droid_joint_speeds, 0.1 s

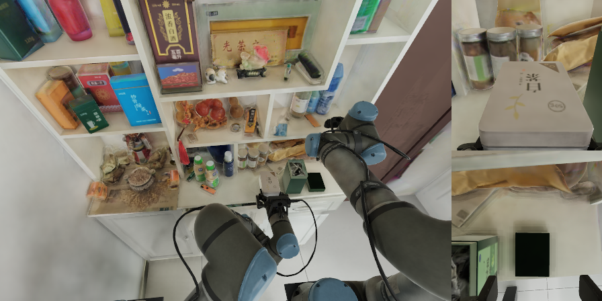R joints -96 -92 -110 -59 91 -3, 503 -487 203, 17 -1 -99, -6 -100 0, 80. L joints -146 -143 -103 31 139 -27, 448 -241 65, 94 -5 -34, -5 -100 0, 77. Camera -44 -18 972, 64 -4 -77, -8 -100 -2

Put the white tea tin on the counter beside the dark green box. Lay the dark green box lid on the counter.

[0.00, 0.00, 0.00, 0.00, 0.00, 0.00, 0.09, 0.00, 0.01, 0.01, -0.02, 0.00, 0.00, 0.39]
